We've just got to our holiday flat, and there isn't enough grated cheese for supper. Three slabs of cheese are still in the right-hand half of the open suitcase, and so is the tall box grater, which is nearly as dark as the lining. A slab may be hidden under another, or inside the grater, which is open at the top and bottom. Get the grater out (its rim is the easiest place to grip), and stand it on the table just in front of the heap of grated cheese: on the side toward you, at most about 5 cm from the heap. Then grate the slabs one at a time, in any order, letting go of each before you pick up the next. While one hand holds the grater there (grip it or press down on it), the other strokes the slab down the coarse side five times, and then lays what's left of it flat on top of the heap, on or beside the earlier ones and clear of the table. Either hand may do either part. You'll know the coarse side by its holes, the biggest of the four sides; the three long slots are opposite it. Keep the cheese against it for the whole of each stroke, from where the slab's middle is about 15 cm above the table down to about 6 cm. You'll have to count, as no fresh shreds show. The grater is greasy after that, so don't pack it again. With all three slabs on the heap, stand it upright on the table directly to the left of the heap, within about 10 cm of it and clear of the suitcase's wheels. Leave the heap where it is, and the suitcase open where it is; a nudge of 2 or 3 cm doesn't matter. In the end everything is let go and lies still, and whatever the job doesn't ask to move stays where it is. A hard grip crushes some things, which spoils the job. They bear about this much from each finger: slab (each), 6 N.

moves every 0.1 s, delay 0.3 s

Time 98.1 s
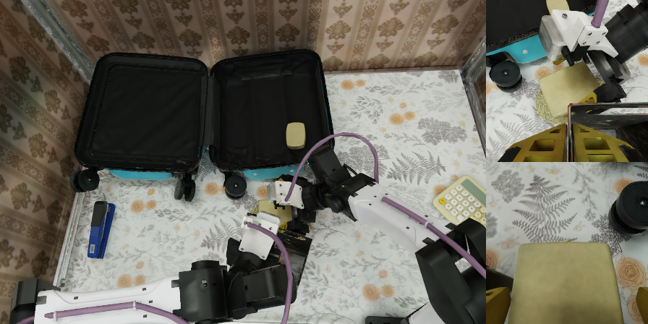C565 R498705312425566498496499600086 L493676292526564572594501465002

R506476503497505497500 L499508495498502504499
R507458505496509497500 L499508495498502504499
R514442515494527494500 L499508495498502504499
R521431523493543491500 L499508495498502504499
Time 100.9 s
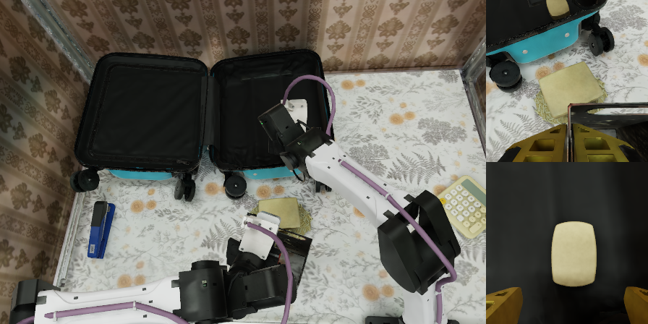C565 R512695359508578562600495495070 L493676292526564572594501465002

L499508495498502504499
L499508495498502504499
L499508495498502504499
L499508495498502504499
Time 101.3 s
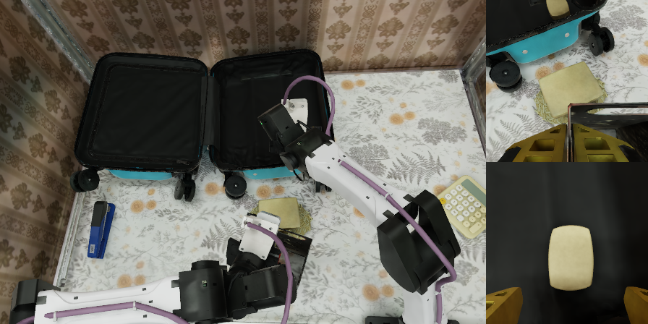C565 R513695359509577563600494494070 L493676292526564572594501465002

R500509509 L499508495498502504499
R499517518 L499508495498502504499
R500525524 L499508495498502504499
R501524528 L499508495498502504499
R501513530502499502500 L499508495498502504499
R499506528503499503500 L499508495498502504499
R496502522503498503500 L499508495498502504499
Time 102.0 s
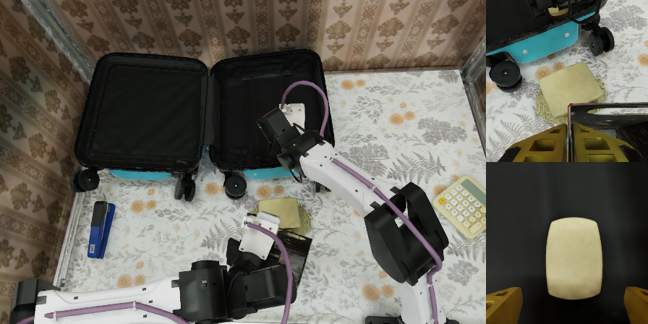C565 R513705361511579561599491494069 L493676292526564572594501465002

R495500517502498504500 L499508495498502504499
R496496513502498504500 L499508495498502504499
R496494512502498504500 L499508495498502504499
R496491511502498504487 L499508495498502504499
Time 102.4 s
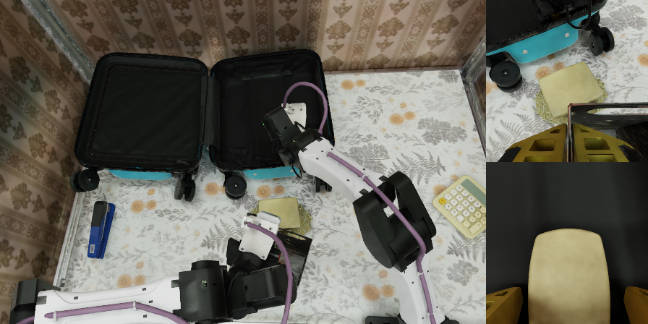C565 R514712366513579561599489492069 L493676292526564572594501465002

R496491510502498503487 L499508495498502504499
R496492509501498503492 L499508495498502504499
R496492508501498503500 L499508495498502504499
R497492508501498503500 L499508495498502504499
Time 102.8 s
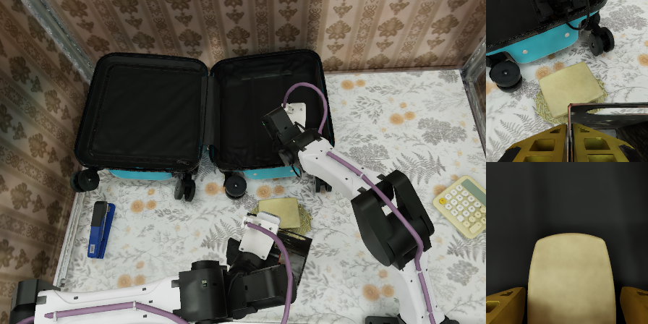C565 R514713367513578561599490492061 L493676292526564572594501465002

R497492507501499503500 L499508495498502504499
R498494505 L499508495498502504499
R498497502 L499508495498502504499
L499508495498502504499
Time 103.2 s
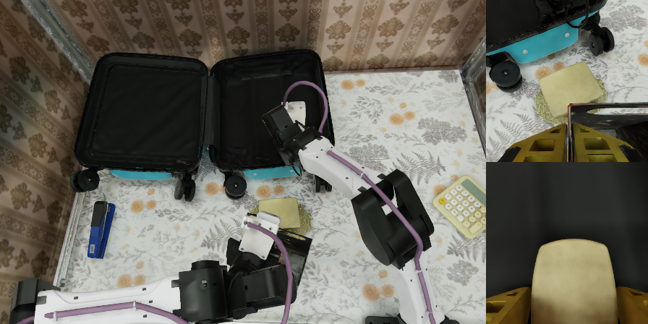C565 R514712369511578562599491493057 L493676292526564572594501465002

L499508495498502504499
L499508495498502504499
L499508495498502504499
L499508495498502504499
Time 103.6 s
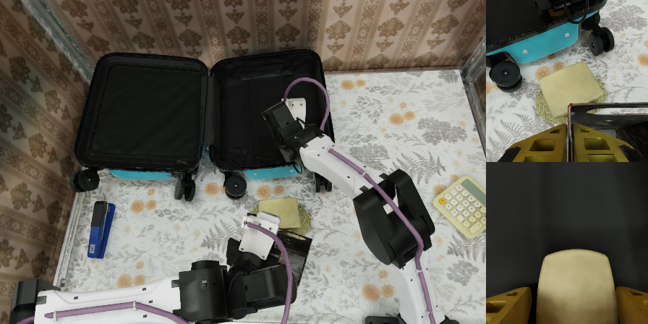C565 R513711370510578562600493494057 L493676292526564572594501465002

L499508495498502504499
L499508495498502504499
L499508495498502504499
L499508495498502504499
L499508495498502504499
L499508495498502504499
R500501499500500499493 L499508495498502504499
R500501499500500499493 L499508495498502504499
L499508495498502504499
L499508495498502504499
L499508495498502504499
L499508495498502504499
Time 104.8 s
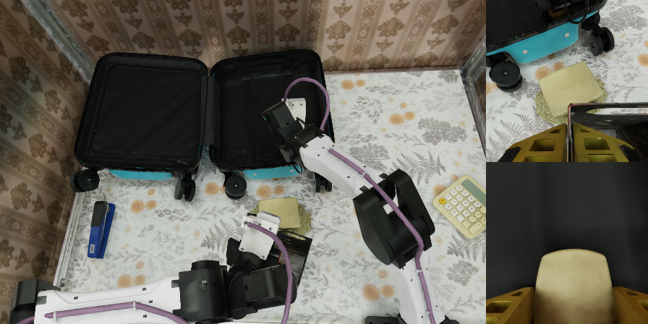C565 R514711370510578562600493494052 L493676292526564572594501465002

L499508495498502504499
L499508495498502504499
L499508495498502504499
L499508495498502504499
L499508495498502504499
L499508495498502504499
L499508495498502504499
L499508495498502504499
L499508495498502504499
L499508495498502504499
L499508495498502504499
L499508495498502504499
L499508495498502504499
R503491497498500498500 L499508495498502504499
R505482494496499497500 L499508495498502504499
R501464493496495495500 L499508495498502504499
R495447493497490494500 L499508495498502504499
R497427484499483493500 L499508495498502504499
R503415473500478491500 L499508495498502504499
R512412454500473489500 L499508495498502504499
